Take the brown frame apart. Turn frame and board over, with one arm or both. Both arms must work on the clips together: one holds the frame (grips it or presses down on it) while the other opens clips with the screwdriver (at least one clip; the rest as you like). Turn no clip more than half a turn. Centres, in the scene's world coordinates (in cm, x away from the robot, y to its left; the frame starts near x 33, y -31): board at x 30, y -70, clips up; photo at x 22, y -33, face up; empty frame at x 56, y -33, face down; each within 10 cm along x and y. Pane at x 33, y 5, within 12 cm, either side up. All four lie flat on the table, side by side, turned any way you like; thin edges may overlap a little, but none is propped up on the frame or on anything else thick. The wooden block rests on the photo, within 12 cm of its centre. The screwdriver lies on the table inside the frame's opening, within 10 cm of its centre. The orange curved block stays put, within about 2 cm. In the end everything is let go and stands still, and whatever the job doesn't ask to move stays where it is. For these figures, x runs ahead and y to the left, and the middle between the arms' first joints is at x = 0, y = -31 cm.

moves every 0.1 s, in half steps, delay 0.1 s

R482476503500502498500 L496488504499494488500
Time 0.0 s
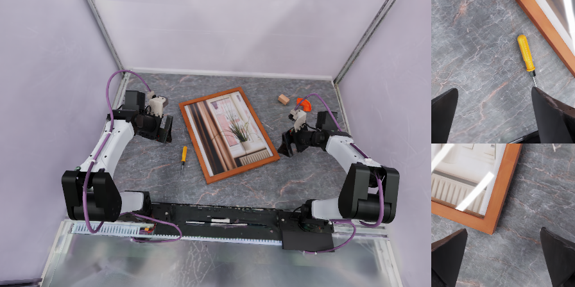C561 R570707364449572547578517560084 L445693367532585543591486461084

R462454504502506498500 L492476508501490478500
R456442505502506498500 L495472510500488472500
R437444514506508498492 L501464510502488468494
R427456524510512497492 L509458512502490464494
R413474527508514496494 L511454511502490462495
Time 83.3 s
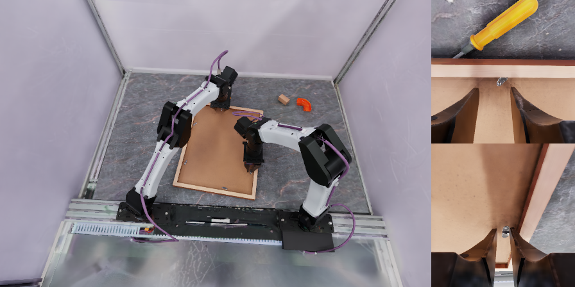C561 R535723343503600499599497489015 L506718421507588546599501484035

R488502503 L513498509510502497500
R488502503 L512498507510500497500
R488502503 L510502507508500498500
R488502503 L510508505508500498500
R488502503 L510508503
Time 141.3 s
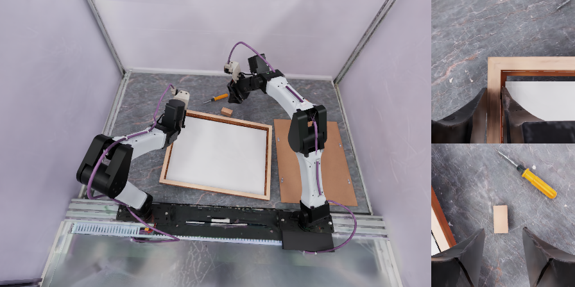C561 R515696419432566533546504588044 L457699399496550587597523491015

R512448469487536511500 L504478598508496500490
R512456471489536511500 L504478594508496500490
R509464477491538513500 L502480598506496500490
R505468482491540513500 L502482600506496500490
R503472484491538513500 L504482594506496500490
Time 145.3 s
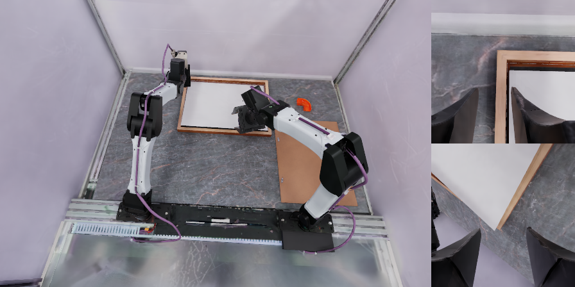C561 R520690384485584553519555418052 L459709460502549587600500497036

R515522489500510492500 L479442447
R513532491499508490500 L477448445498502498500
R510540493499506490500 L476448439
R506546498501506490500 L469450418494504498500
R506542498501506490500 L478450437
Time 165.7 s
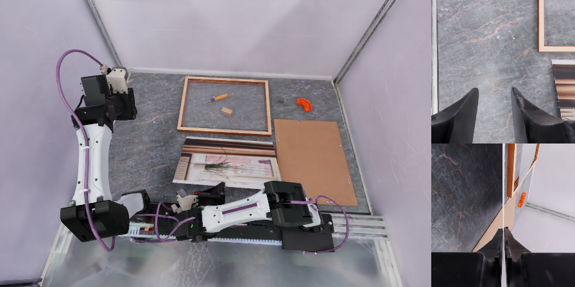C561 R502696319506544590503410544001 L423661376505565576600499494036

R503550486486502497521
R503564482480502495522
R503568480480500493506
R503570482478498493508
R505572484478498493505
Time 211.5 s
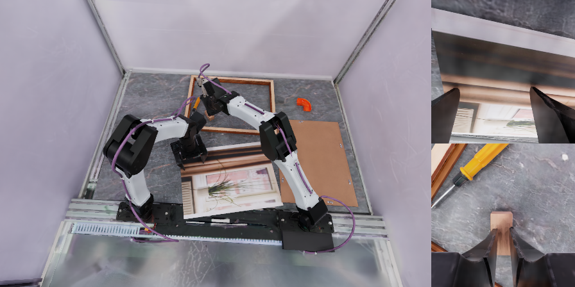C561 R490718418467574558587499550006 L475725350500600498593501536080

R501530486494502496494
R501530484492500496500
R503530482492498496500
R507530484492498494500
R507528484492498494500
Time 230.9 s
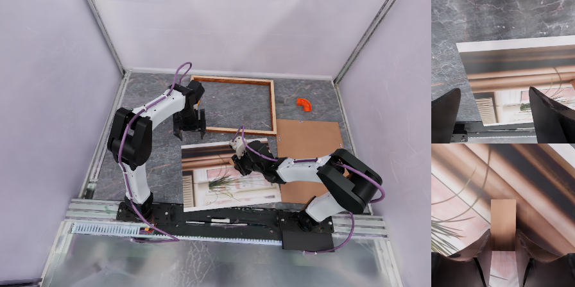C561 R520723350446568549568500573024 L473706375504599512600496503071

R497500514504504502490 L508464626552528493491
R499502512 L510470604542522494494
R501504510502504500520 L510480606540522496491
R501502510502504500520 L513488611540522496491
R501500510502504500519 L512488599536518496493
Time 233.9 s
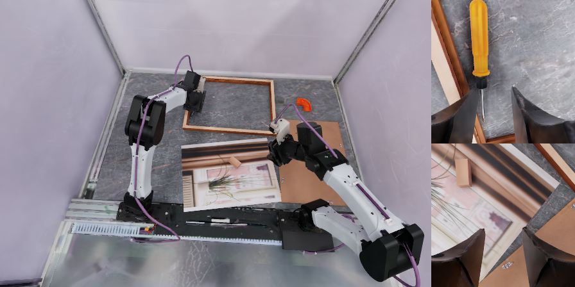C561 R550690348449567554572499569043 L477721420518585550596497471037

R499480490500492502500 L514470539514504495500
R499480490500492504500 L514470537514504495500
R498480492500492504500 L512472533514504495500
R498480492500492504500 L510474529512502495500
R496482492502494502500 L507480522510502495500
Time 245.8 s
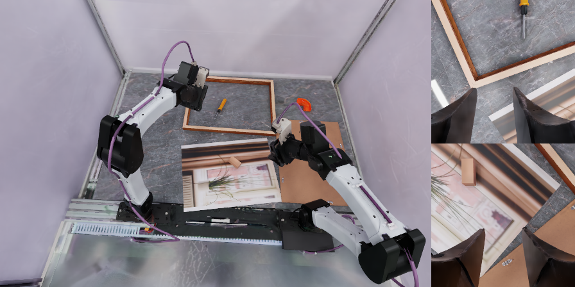C561 R550688347446566552570500572043 L479687400526579555591500458040

L455470459
L460470464
L464472466498496500500
L468476468
L468478468
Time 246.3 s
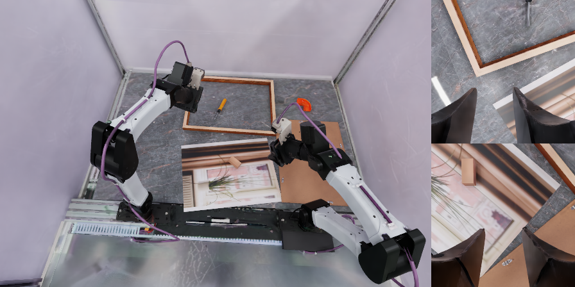C561 R550688347446566552570500572043 L474684396525580554591500458040

L468476470
L468476470
L472478476
L477482477
L481486481
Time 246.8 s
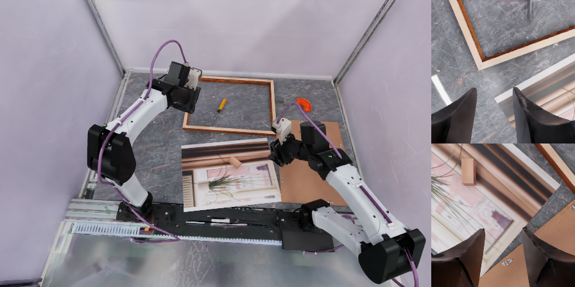C561 R550688347446566552570500572043 L472683394524581554591500459040

L481488481
L481486481
L481486481
L483486485
L490488493
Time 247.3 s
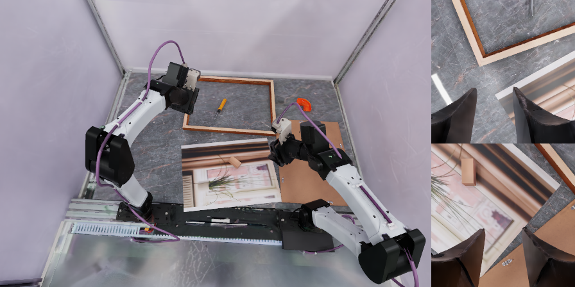C561 R550688347446566552570500572043 L471682392524581554591500459040

L496498496
L500506498
L502508500
L502506500
L502504502
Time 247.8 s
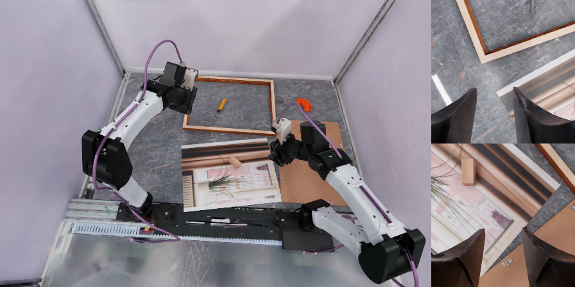C561 R550688347446566552570500572043 L469681391524581554592500460040

L502504502
L502504502
L502504502
L502504502
L502504502
L502504502
L500504502
L500504502
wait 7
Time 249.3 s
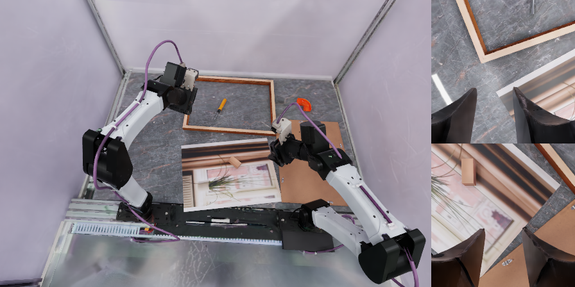C561 R550688347446566552570500572043 L469681392524581554592500460040

hold
hold
hold
hold
hold
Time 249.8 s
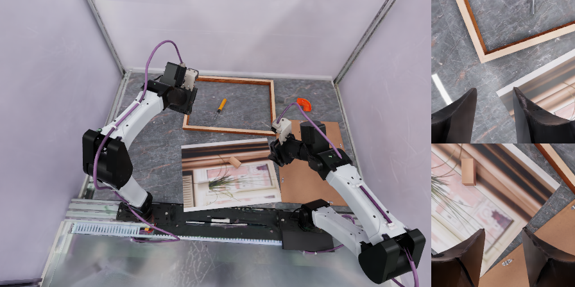C561 R550688347446566552570500572043 L469681392524581554592500460040

hold
hold
hold
hold
hold
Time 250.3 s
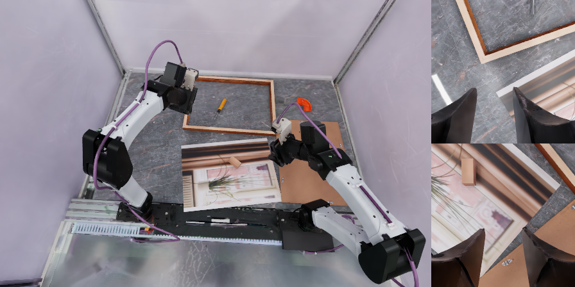C561 R550688347446566552570500572043 L470681392524581554592500460040

done
